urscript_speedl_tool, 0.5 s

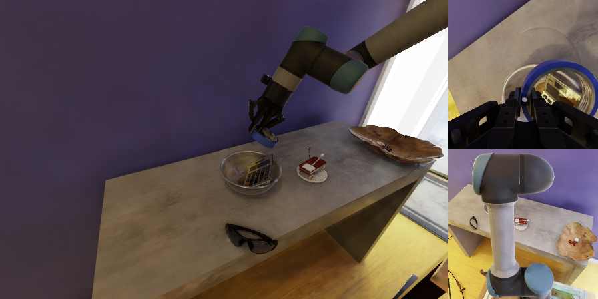R 96 278 559, -45 89 -1, 89 45 0, 11. Camera 452, -1 54 84, 100 2 0

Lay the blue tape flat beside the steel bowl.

speedl(in_tool([0.110, 0.174, 0.071, -0.80, 0.00, -0.01]), a=5)
rq_move(255)
